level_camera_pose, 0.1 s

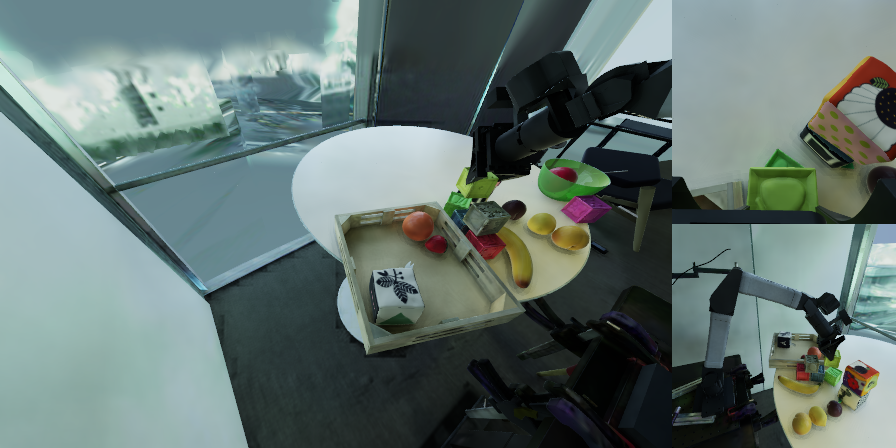R 336 285 414, 2 74 67, 100 -3 0, 46. Camera 423, 0 72 69, 100 0 0
R584571353502574567600497500046

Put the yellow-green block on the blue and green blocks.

R584572354501571571600500498035
